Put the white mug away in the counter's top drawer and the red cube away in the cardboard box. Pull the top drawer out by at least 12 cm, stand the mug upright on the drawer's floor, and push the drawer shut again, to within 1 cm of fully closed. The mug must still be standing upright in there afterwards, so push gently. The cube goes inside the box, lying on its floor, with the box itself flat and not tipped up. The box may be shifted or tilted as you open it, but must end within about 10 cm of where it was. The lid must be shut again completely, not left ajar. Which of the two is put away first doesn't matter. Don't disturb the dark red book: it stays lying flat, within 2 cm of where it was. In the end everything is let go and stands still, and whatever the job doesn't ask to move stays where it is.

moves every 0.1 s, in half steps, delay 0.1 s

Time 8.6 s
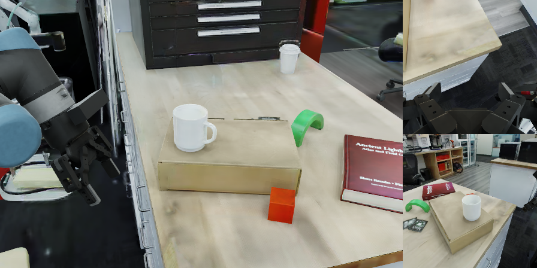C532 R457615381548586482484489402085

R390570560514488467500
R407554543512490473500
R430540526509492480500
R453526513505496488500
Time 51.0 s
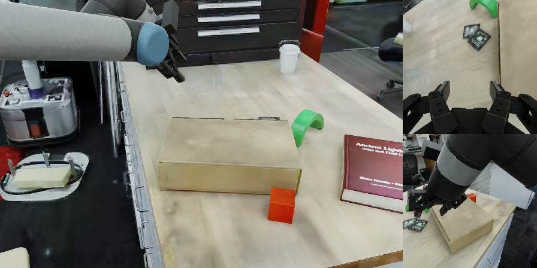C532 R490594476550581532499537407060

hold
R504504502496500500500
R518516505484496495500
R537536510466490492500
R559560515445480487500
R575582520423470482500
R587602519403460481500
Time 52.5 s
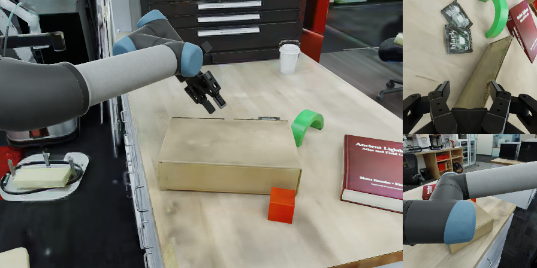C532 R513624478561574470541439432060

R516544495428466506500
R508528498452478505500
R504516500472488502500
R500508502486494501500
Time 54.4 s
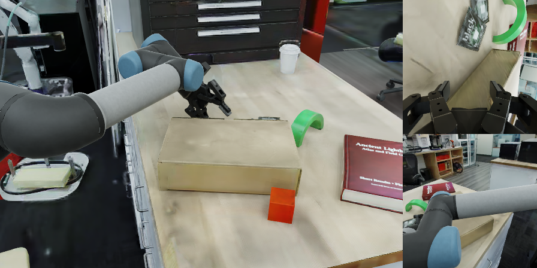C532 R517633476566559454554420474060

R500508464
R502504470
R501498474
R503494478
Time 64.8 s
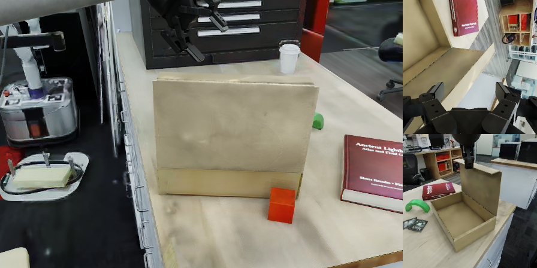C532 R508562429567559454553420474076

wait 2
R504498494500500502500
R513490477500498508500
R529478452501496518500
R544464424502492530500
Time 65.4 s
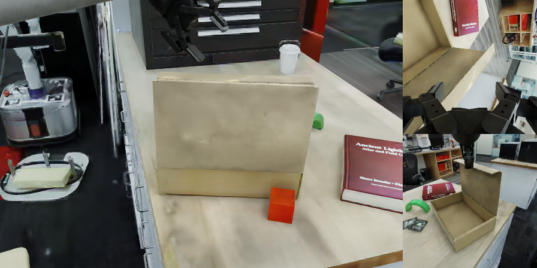C532 R509562428566560454555420474076

R556446397506486538500
R563432379510480545500
R564420367513474547500
R560410365516468545500
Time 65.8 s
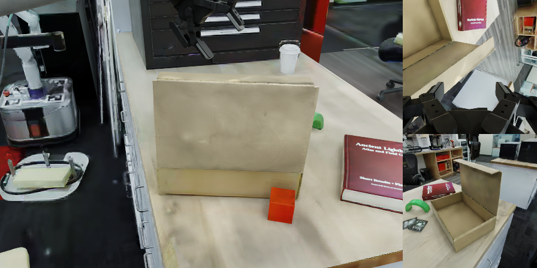C532 R515557418558570458567430476076

R551406371518466539500
R543408382518464531500
R534416402517468523500
R522432425513474515500
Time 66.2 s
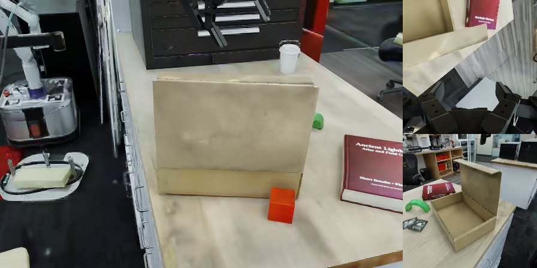C532 R521548403549582471581445482076

R515454451510484509500
R508470468506490504500
R503482482504496502500
R501488488
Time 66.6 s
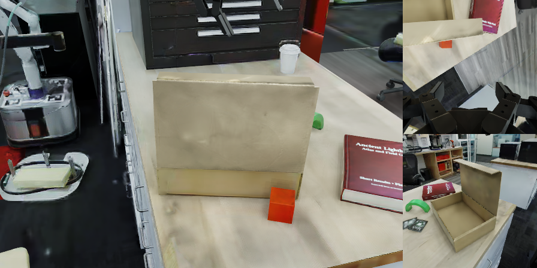C532 R524542396547586478586450487076

R500490492
R500492494
R500492494
R500494496
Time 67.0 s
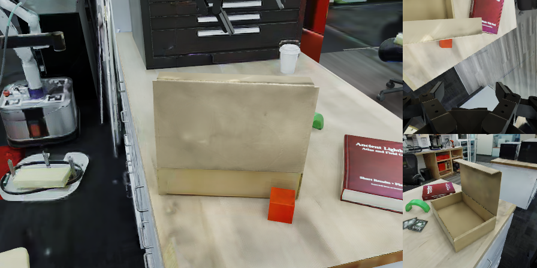C532 R524541396547586479586450487076

R500496498
hold
hold
hold
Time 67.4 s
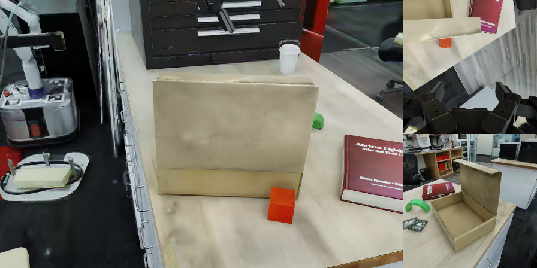C532 R524540395547586479586450487076

hold
R504512502
R514536507506498506500
R527576512511496513500
R545626517519492521500
R561674519528490528500
R573714518536488534500
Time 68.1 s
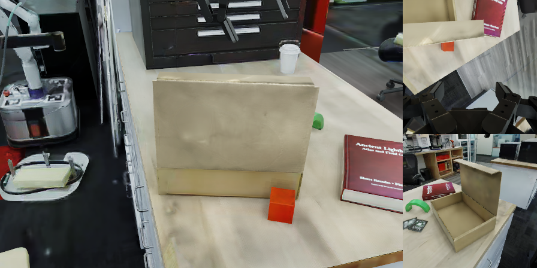C532 R526547396544588484588454486076

R579744516546486539500
R561698511538490530500
R560708505544488531500
R556714501550488531500
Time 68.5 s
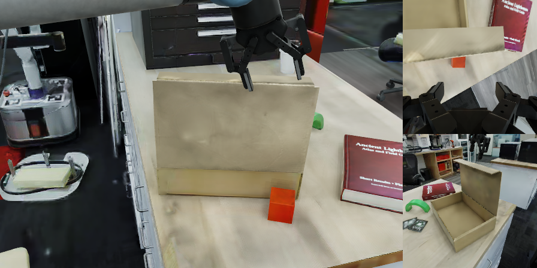C532 R535572398531595501594469485076

R554728495558486531500
R551734487566486530500
R541722478571486526500
R530702472571488522500
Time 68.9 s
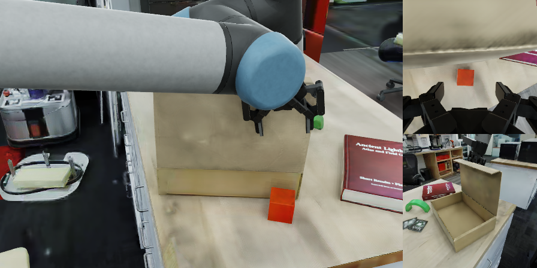C532 R542597398519595524598485484076

R520676467569490516500
R510646465565492512500
R502618464558494507500
R496590468548496505500
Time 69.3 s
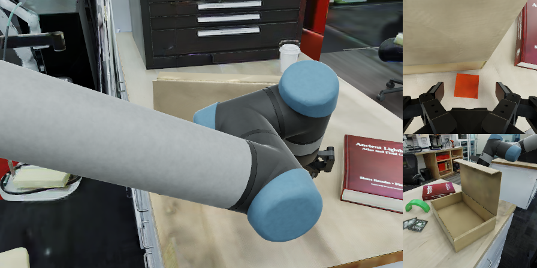C532 R545618395510585551599496486076

R493564474536496502500
R495544482524498501500
R495528490514498501500
R496520494506500502500
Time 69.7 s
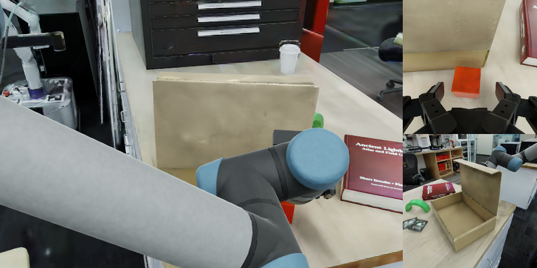C532 R545625392509576564599499487076

R496514498
R496512498
R496510500
R498508500
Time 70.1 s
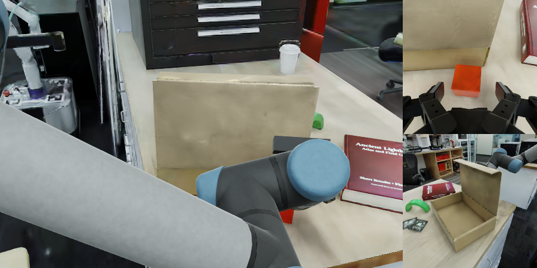C532 R545627391509574566599500488076

R498504500
hold
hold
hold
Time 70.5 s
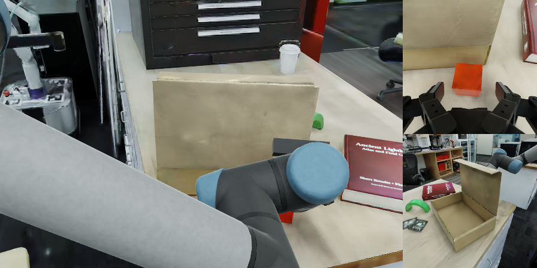C532 R545628391508575566599501487076

hold
R494506500500510498500
R486514499500522498500
R490522507500522498500
R493526516500518498500
R499528524500510500500
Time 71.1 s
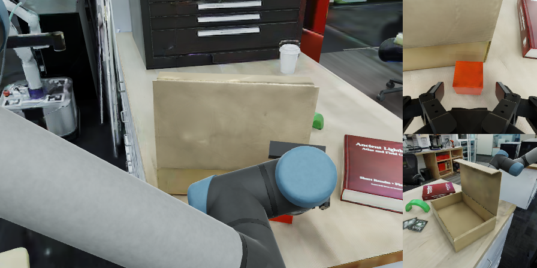C532 R544630391512575565598500481076

R502532530
R504534532
R504534532
R506530532
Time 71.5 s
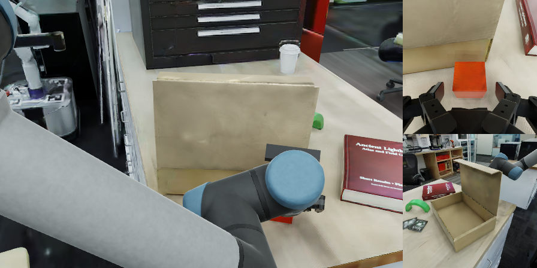C532 R544634394514575565597501478076

R507524526
R507518522
R505512516
R503508512
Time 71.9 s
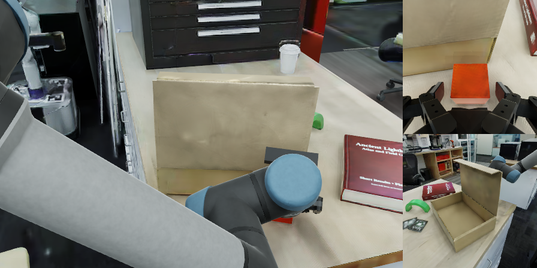C532 R544637396514575565597501478076

R503504510500500498460
R504500506500500498460
R504498506500500498460
R502498504
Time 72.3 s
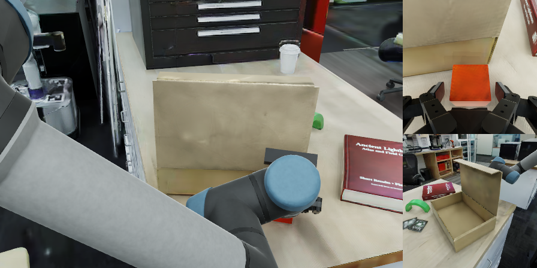C532 R544638397514575565597501478069

R502498504500500498460
R502498504500500498460
R502498502500500500460
R502498502502500500460
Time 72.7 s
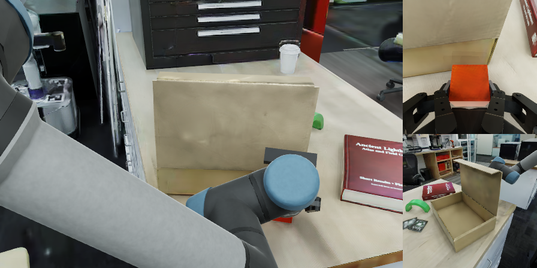C532 R544638398515575565597500478048

hold
hold
hold
hold
R498490492
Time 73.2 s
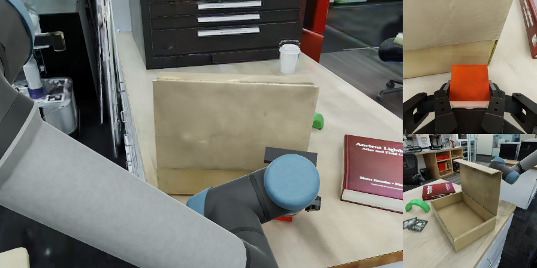C532 R545638398515574565597500478048

R499480484
R497470478
R495462474
R494458472
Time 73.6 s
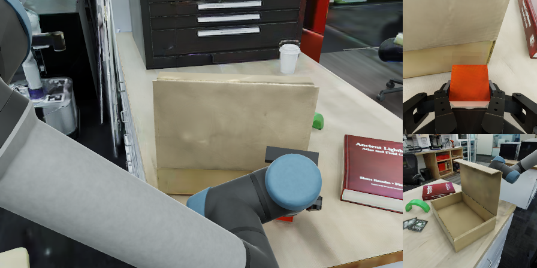C532 R545636397515574566597500478048

R494456472
R493464478
R495474484
R497484490
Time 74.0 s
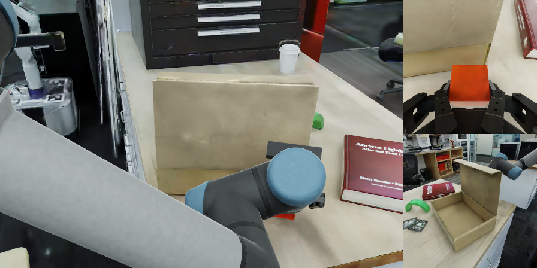C532 R544632394515574566597500478048

R496490494
R496494496
R496496498
hold
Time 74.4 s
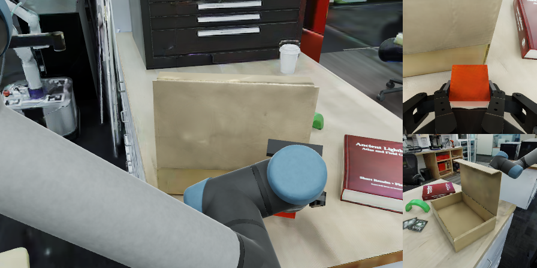C532 R544630393515574566597500478048

hold
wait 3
R512494501498500498490
R542472504496500492490
R584438509493500484490
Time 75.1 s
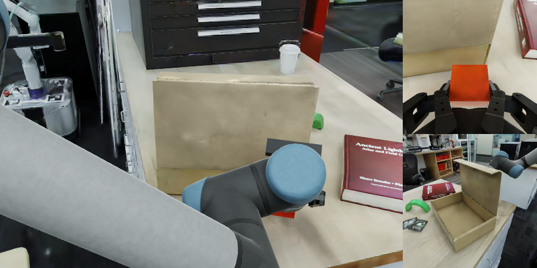C532 R544630393515574565597500477048

R629396513487500473490
R669350520484500463490
R695306523481502455490
R657340519484502461490
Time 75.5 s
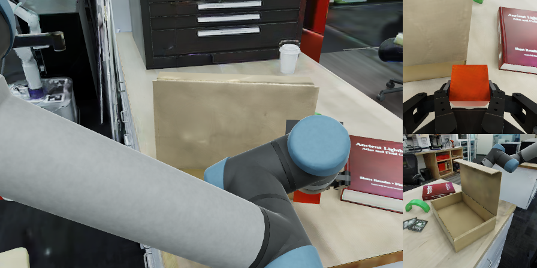C532 R558619394523575562597489477048

R659312521484502459490
R653288521484504455490
R619328519488504465490
R617304519488504461490
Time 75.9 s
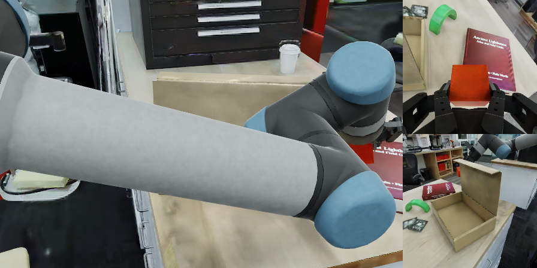C532 R578596396537574556593471478048

R605296518488506461490
R595290515488506461490
R577304512488506463490
R555344511492506471490
